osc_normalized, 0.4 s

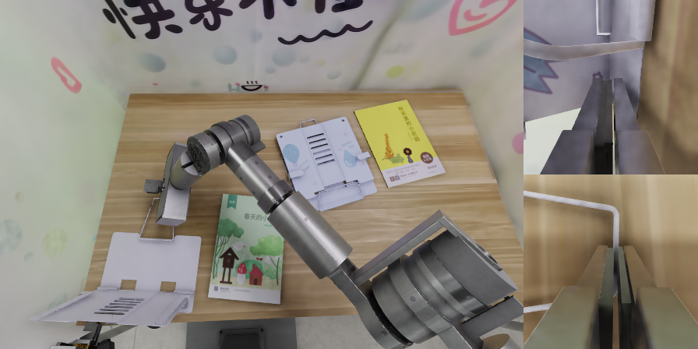R 505 151 23, 3 45 -89, 100 -8 0, 2. L 272 267 14, 95 -7 -31, -31 2 -95, 0. Camera 331 -49 640, 35 -5 -94, -4 -100 4

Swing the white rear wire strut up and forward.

[-0.040, 0.002, 0.110, -0.007, -0.002, 0.001, 1.00, 0.000, 0.000, 0.000, 0.000, 0.000, 0.000, 1.00]
